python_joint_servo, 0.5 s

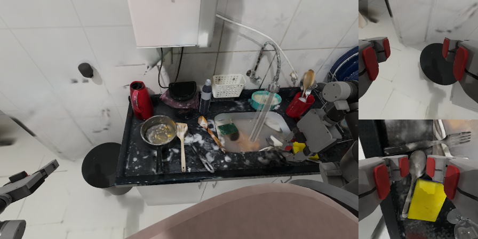R joints -96 59 -60 102 35 -109 96, 215 -675 16, 4 5 -100, 90 -43 2, 36. L joints -89 -92 108 -90 23 45 -31, 615 425 25, 74 3 -67, 3 -100 0, 106. Torso joints 111. Base. Head -24 52. Camera 71 -30 776, 57 -25 -78, -41 -91 0
right.servo_j([-1.671, 1.036, -1.049, 1.789, 0.608, -1.904, 1.668])
right.gripper.move(0.036)
left.servo_j([-1.549, -1.599, 1.890, -1.569, 0.396, 0.792, -0.535])
left.gripper.move(0.106)
torso.move(0.111)
base.move(0.000, 0.000, 0.000)
head.move(-0.419, 0.902)

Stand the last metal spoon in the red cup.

right.servo_j([-1.667, 1.053, -1.133, 1.820, 0.542, -1.910, 1.731])
right.gripper.move(0.054)
head.move(-0.419, 0.901)
